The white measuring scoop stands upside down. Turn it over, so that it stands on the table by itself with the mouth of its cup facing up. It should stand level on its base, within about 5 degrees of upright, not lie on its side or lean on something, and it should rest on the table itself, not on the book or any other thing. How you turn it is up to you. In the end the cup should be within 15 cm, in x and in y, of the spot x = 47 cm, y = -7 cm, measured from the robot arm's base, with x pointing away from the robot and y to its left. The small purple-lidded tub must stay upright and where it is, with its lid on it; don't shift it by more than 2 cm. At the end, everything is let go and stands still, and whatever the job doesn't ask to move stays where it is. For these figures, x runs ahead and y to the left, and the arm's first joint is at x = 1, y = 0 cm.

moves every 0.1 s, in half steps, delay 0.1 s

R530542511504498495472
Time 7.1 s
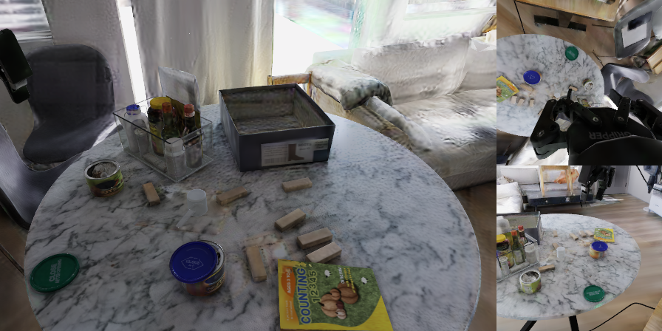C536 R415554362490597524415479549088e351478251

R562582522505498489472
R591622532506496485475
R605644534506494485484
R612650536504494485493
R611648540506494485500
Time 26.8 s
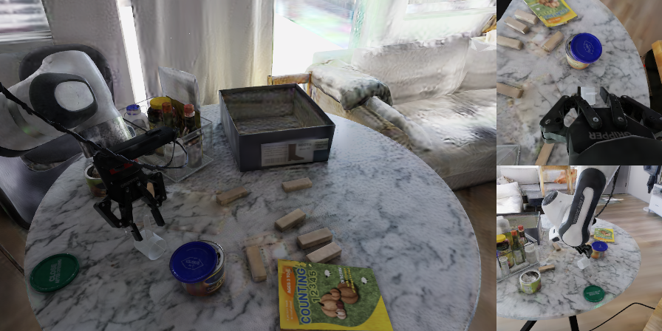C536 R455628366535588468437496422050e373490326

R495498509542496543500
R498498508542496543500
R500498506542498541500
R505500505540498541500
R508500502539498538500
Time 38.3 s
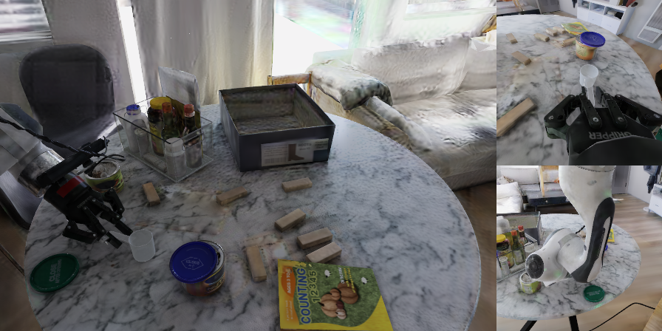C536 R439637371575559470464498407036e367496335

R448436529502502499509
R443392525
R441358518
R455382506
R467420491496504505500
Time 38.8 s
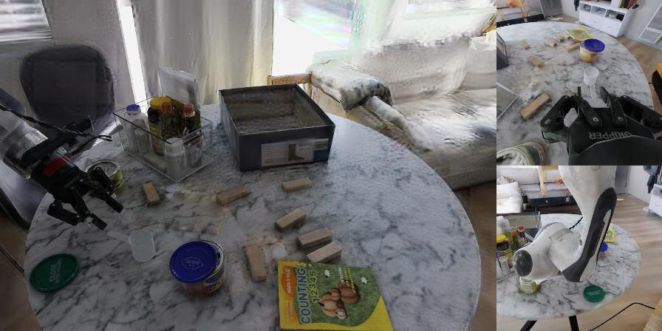C536 R434628377577557472465501406050e365492330

R477460477496504505500
R485486473495504505500
R486494475495504505500
R487494482495504503500
R489490488495504503500
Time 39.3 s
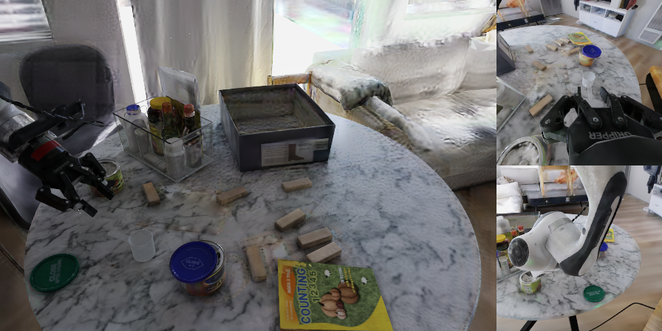C536 R431620377576558471464501407050e365487323

R491490495
R494490498
R500494500
hold
hold
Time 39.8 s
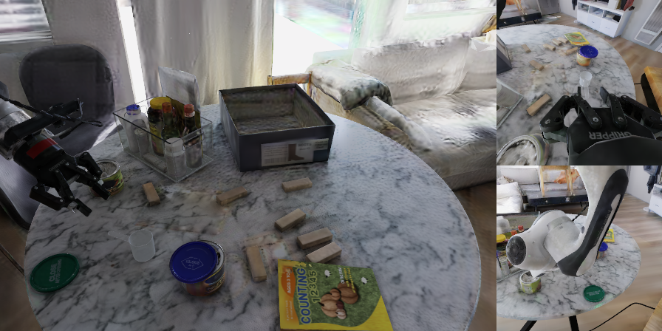C536 R429618376575559469463499407050e365486322

hold
hold
hold
hold
hold
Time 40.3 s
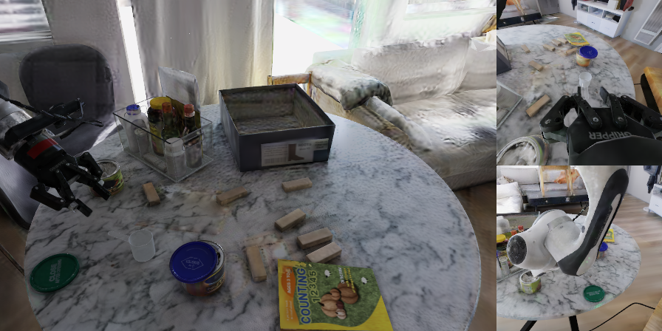C536 R430618375575559469463499407050e365486322

hold
hold
hold
hold
hold
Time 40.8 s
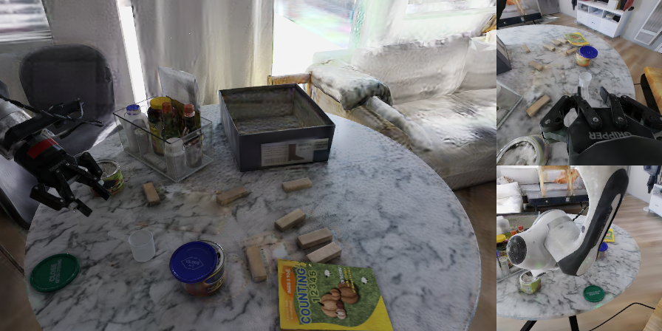C536 R430618375575559469463499407050e365486322

hold
hold
hold
hold
hold
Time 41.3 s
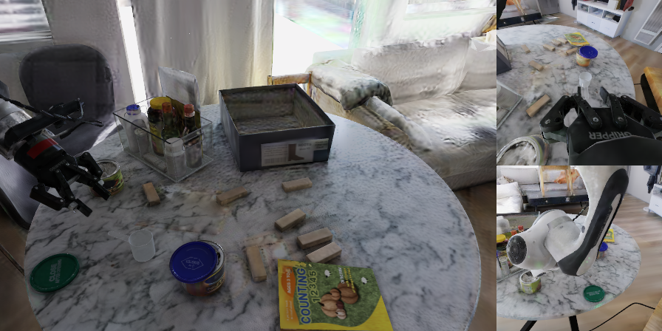C536 R430618375575559469463499407050e365486322

done
